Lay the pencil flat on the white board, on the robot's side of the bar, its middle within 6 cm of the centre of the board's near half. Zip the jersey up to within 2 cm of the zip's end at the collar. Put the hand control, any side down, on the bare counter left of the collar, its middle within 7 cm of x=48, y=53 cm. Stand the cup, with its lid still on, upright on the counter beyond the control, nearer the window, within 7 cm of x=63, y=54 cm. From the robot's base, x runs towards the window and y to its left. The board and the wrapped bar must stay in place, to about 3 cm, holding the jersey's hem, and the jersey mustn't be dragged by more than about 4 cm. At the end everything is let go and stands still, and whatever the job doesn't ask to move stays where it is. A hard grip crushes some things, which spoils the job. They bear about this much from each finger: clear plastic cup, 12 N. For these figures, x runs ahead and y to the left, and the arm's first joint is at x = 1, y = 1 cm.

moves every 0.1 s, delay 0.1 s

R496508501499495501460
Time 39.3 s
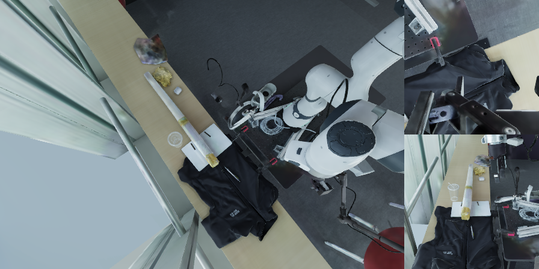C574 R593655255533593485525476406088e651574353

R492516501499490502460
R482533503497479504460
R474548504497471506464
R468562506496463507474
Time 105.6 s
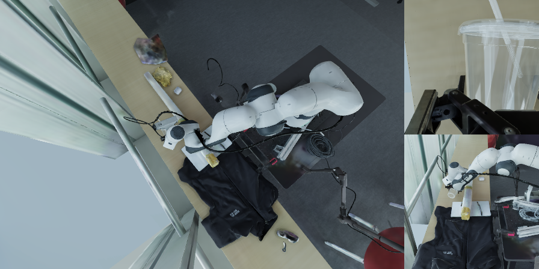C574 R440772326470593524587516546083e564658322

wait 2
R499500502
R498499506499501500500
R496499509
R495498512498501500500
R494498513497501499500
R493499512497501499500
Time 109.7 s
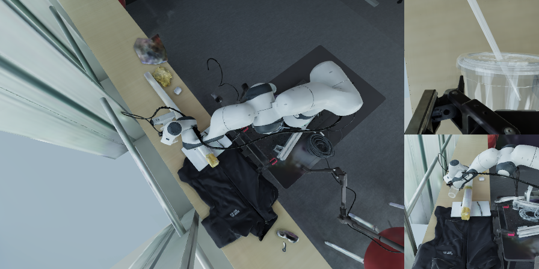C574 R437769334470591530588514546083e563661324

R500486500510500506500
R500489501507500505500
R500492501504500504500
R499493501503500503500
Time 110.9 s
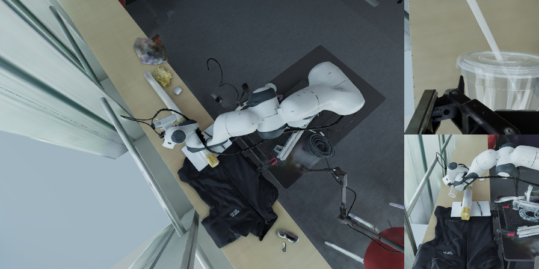C574 R437766334465586538587514547083e565658318

hold
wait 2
R499497499504499501500
R500493499508498503500
R502489496513497505500
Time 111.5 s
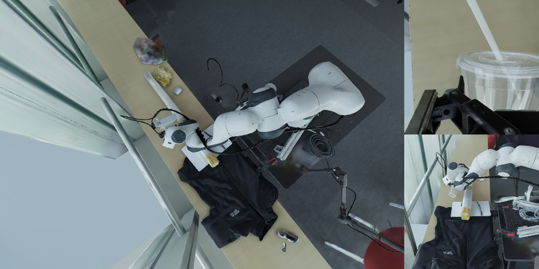C574 R437765335465585539587514548083e565658317

R504488494516497506500
R506489491517496507500
R506491491517496507500
R506492491517496507500
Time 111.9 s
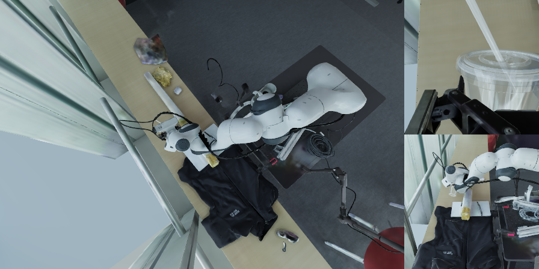C574 R438760333459576550585511552083e569657310

R505493492518496508500
R504494491518495508500
R504494490518495508500
R504495488519495508500
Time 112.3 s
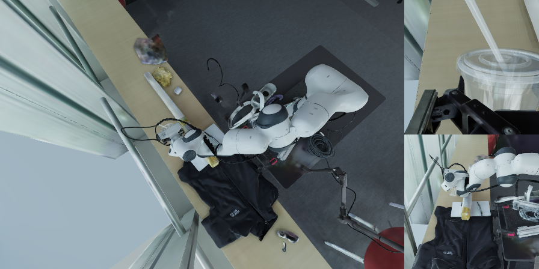C574 R440756331451562562582507557083e575661300

R505496487519495507500
R505496487519495507500e516523485
R506497487519496507500e514521488
R504495489515497507500
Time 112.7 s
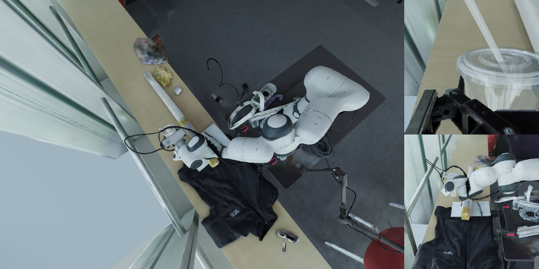C574 R442754328445548568579503562083e580665295

R503493491512497506500
R502492493510497506500
R502492494509497506500
R502493494508498505500e506505495
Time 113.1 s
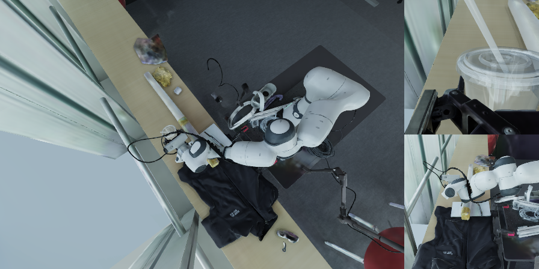C574 R442751327440538571577501564083e583667292

R502494494507498505500e504502496
R502498494505499503500
R503501494503500502500
R504503494
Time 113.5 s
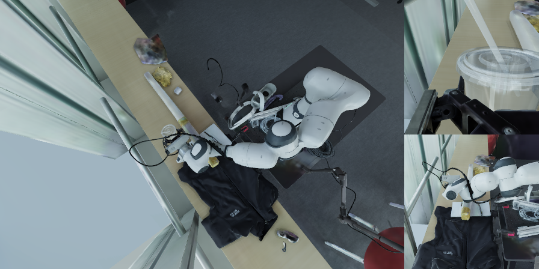C574 R442748327437530571575500566083e584668290

R504504493
R504504493
R503504493
R503504493
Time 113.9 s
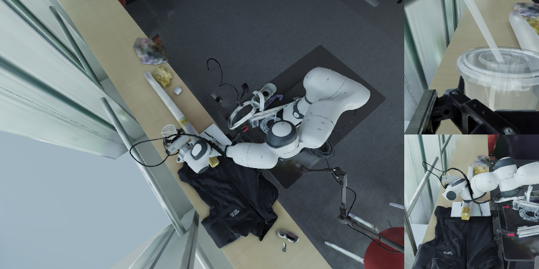C574 R443748326437529572575500566083e584668290

R501504495
R499503497
R497502499
R496501500
